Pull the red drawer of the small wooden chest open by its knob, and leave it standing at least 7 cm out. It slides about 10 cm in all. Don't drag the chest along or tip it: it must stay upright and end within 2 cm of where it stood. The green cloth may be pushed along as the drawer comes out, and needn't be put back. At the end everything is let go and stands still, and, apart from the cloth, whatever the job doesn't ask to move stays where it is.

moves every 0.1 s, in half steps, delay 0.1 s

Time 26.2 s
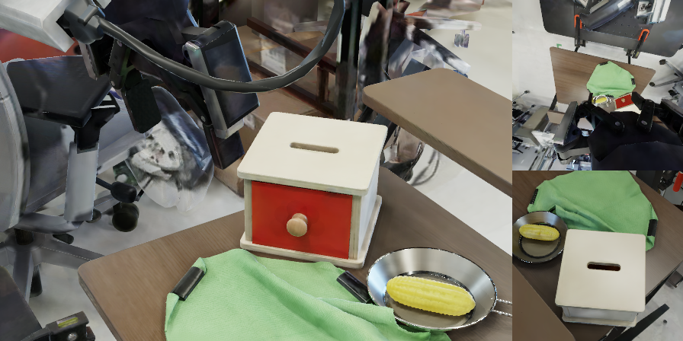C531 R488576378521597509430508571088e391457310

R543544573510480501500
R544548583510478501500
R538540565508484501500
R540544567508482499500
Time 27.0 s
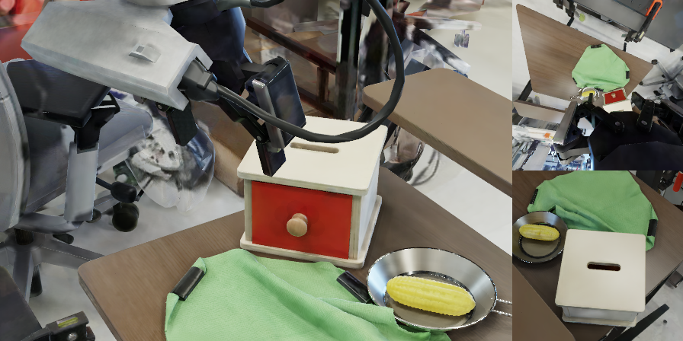C531 R495589396519596521419503559088e412458324

R547550570508482497500
R548554578510480497500
R540544567508484497500
R541548571508482497500
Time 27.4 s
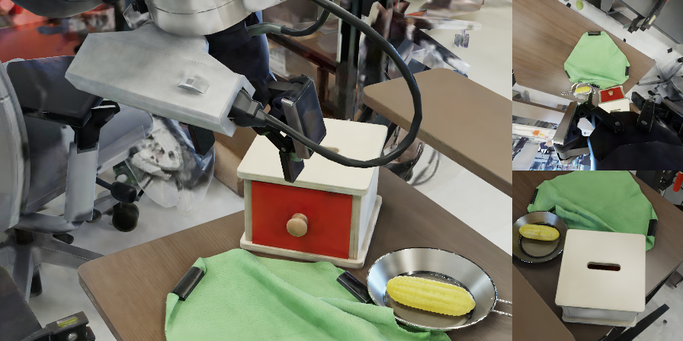C531 R499596404517595526415501552088e420461333

R541552575509480495500
R544558581511478494500
R542548565510484497500
R544554564508484497500
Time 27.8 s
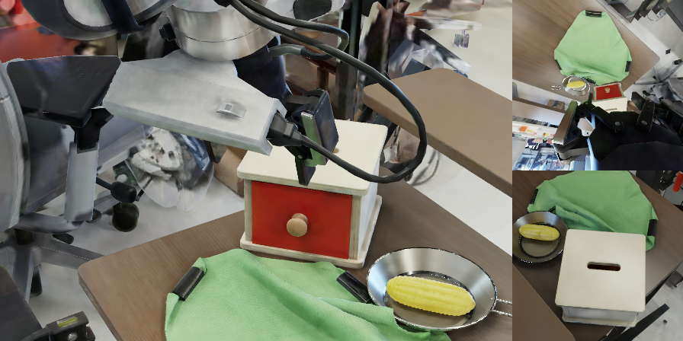C531 R502603414516594531410501544088e429466340

R544554564510484497500
R542552567509482495500
R537548563510484497500
R533536548508488497500
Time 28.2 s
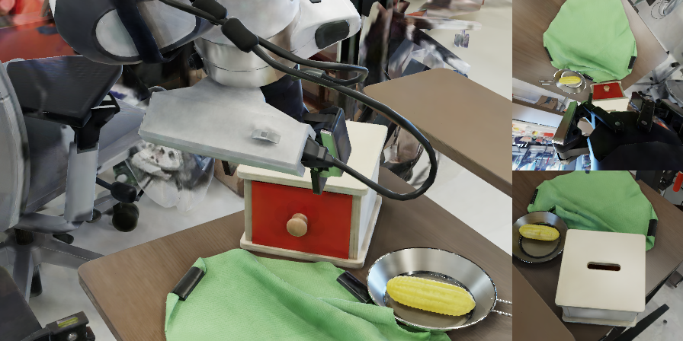C531 R505610421514593534407500537088e437472344

R530530540508492497500
R527524534508492497500
R523522531508492497500
R520518529508494497500
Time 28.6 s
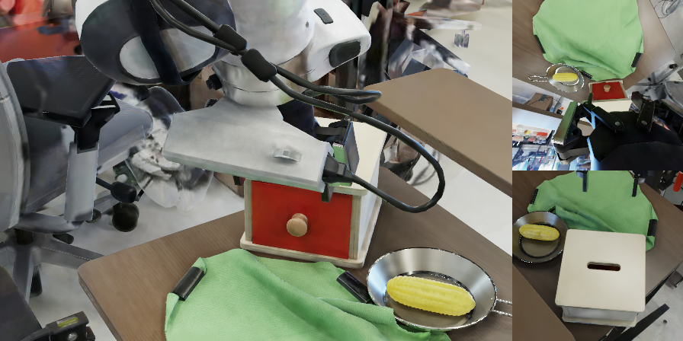C531 R507615425512592536406499533088e443476346

R520516525507494495500
R520516523505496495500
R520514523506496497500
R520514523506496497500
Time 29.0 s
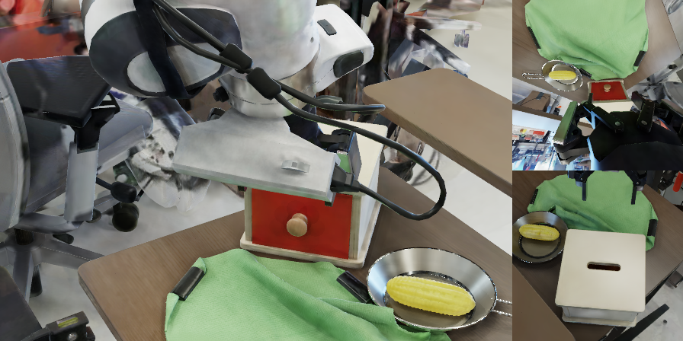C531 R508618427512592538405499531088e447479347

R517510520506496497500
R516506516506496497500
R516502512504498497500
R516498510
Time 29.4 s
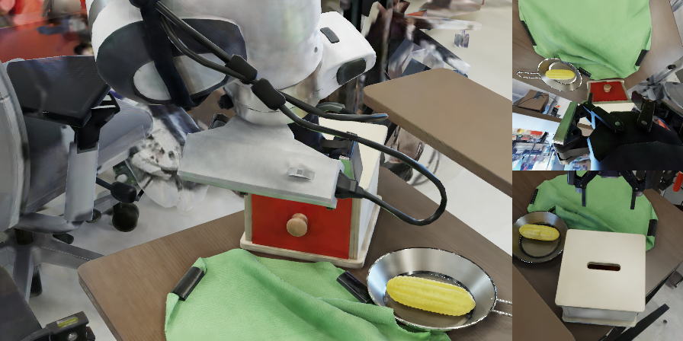C531 R508619428511591539404499530088e448481347

R514496510
R514496510
R511498508
R507500505
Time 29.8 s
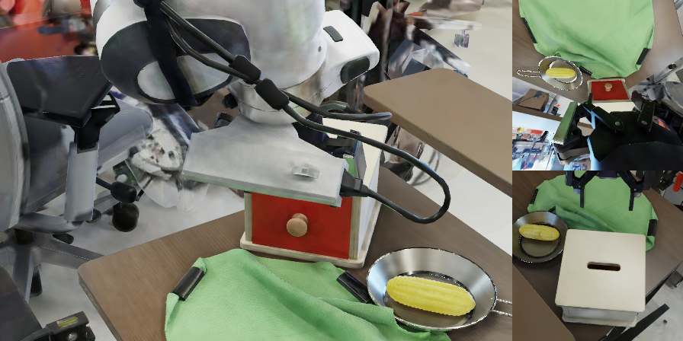C531 R510619429512591540404500529088e449481347

R503502504
hold
hold
hold
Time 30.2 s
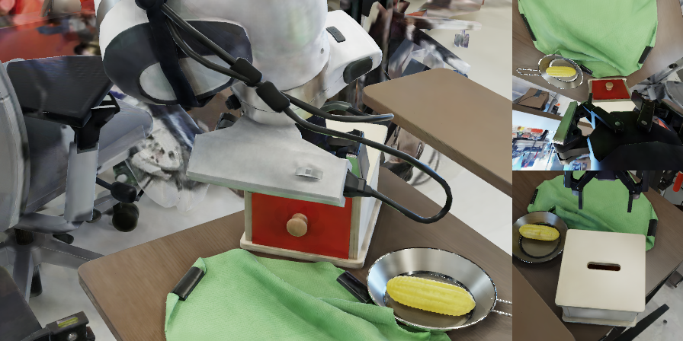C531 R510619430512591540404500529088e449482347

hold
hold
R499520506500500500488
R498542514500500500488
R499560522500500500474
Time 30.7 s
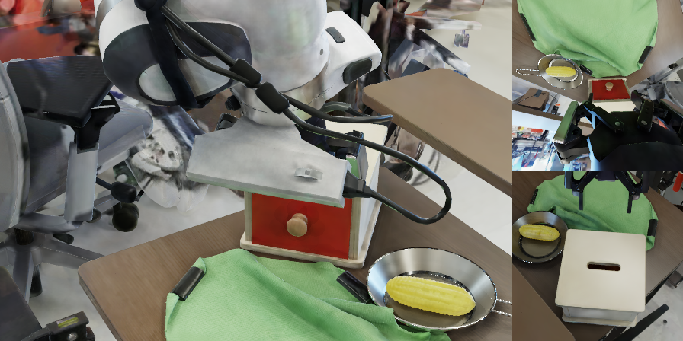C531 R510620430512591540404500529076e451483348

R501566524500500500485
R506560525500500498485
R507550523
R507534521
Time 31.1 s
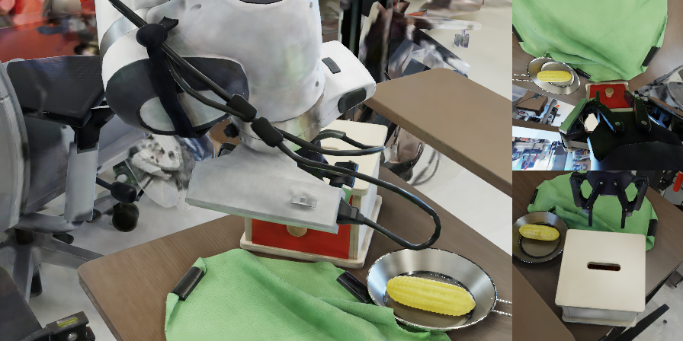C531 R509629432512591540405499530060e454489350

R507526519500498498491
R506520515500498498491
R506520513500498498493
R504520514
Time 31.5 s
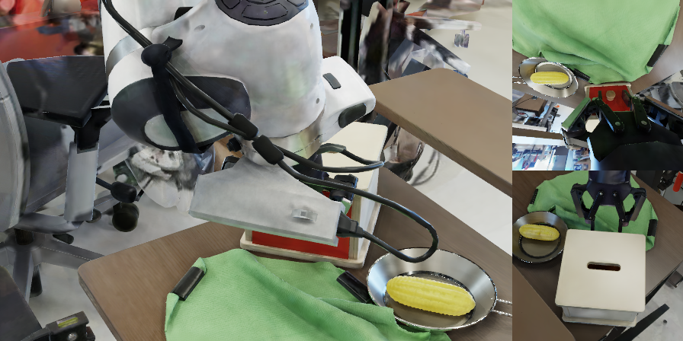C531 R510632434512590541405499531051e456492352

R504522514
R502520514
R502514512
R501510510
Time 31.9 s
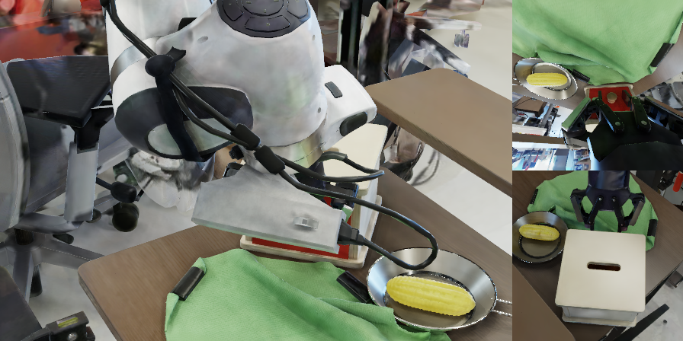C531 R511635435512590541405499531051e458494353

R501506508
R501502506
R501502504
R501502504
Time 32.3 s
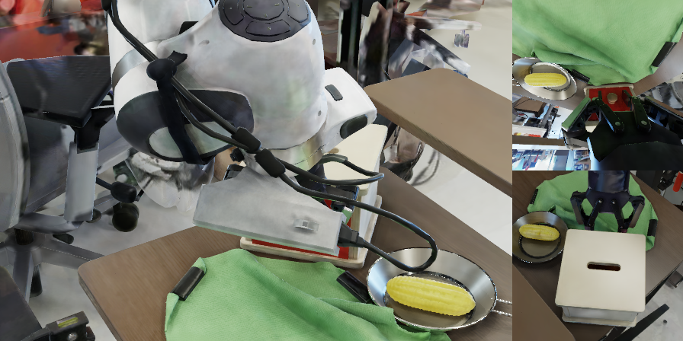C531 R511635436512590541405499531051e458495353

hold
hold
R502504498
R502502498
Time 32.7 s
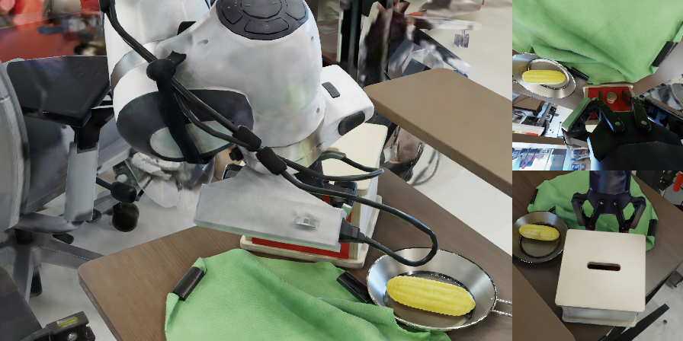C531 R510635436512590541404500528051e458495354

hold
hold
hold
hold
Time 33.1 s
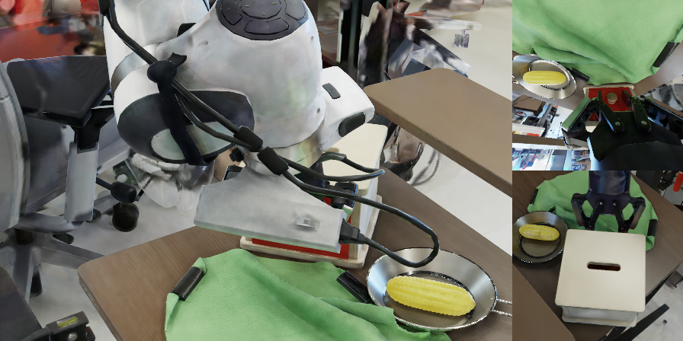C531 R511636436513591541404500529051e458496354

hold
R500498498500500500460
R500498498500498500460
R500498498500498500460
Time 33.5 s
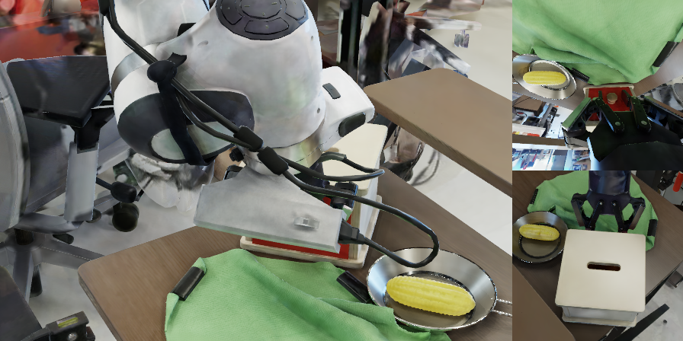C531 R511636436513591541404500529034e458496354

R500498498500498500460
R500500498500500500470
R500500498500500500477
R500500498500500500477
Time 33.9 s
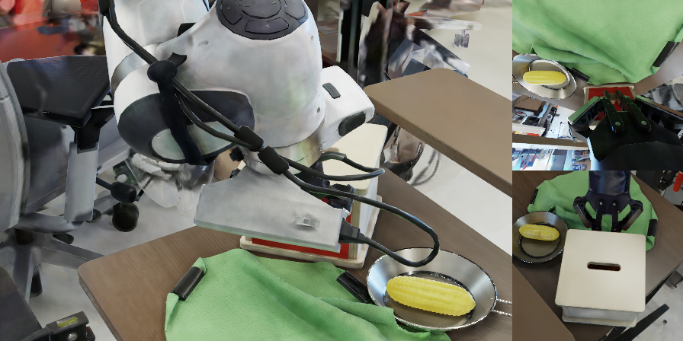C531 R511636436513591541404500529023e458495353

R500500498500500500477
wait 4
R496500484
R492500471
R484500446
R477500427
R478500432
R478500430
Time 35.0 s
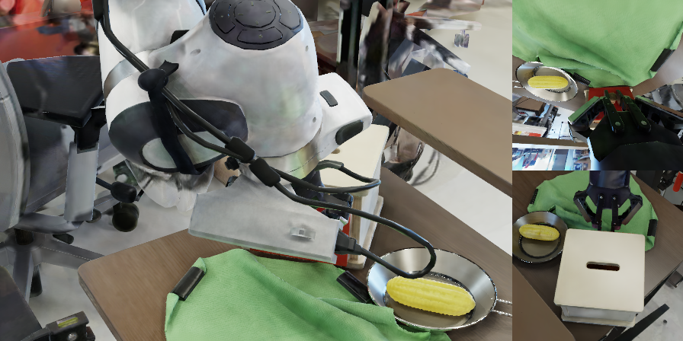C531 R509636430513590541405500530023e460495349

R477500437
R475500441
R476500449
R479500455
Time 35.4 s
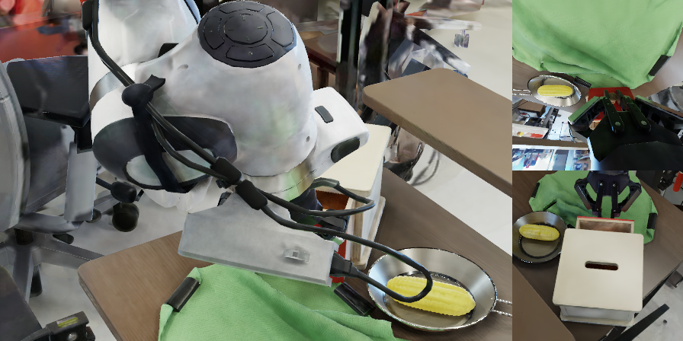C531 R508636424513590541405500530023e461493344

R482500460
R482500462
R483500464
R483500464
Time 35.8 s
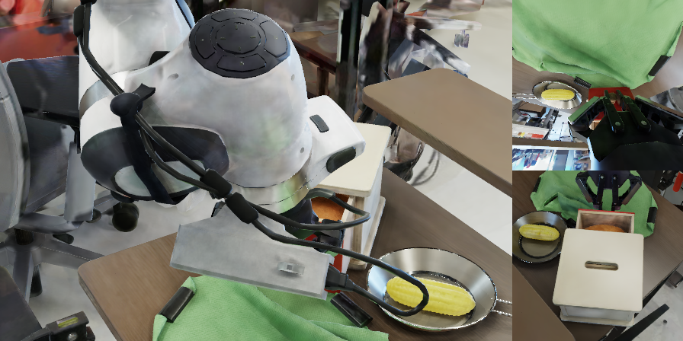C531 R506636420513590541405500530023e462492340

R483500466
R486500472
R487500478
R489500481
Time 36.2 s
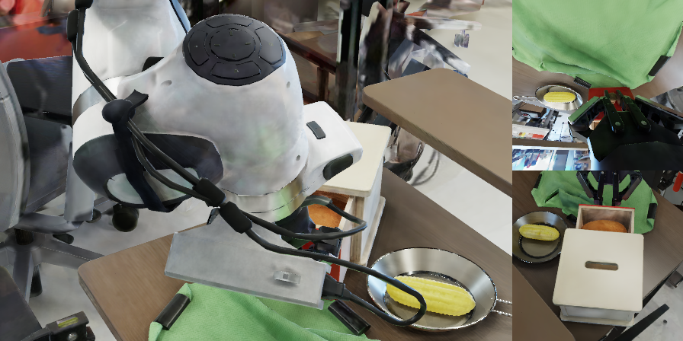C531 R506636418513590541405500530023e463492339

R490500485
R490500485
R490500485
R490500487
R491500491
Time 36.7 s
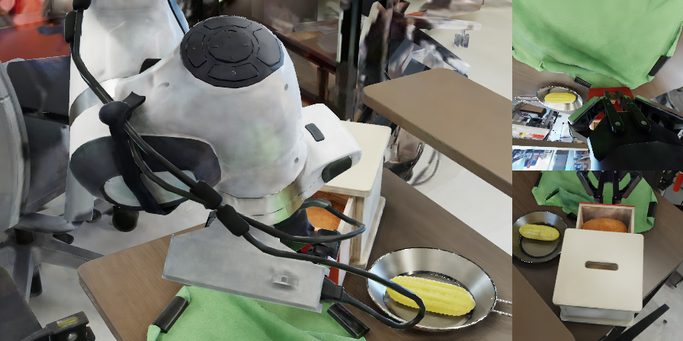C531 R505636416513590541405500530023e463492338

R493500497
R494500501
R494500503
R495500505
